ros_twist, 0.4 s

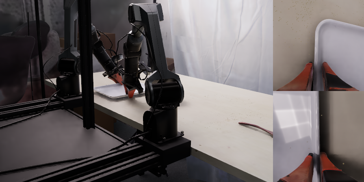R 208 150 22, 21 37 -91, -1 -93 -38, 10. L 286 336 24, 45 -33 -83, 0 -93 37, 11. Camera -560 -901 377, 59 77 -26, 79 -61 0

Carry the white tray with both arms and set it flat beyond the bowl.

right_twist: {linear: {x: -0.001, y: -0.001, z: 0.000}, angular: {x: 0.00, y: 0.00, z: 0.00}}
right_gripper: {position: 0.000}
left_twist: {linear: {x: 0.001, y: 0.001, z: 0.000}, angular: {x: -0.01, y: 0.01, z: 0.02}}
left_gripper: {position: 0.000}
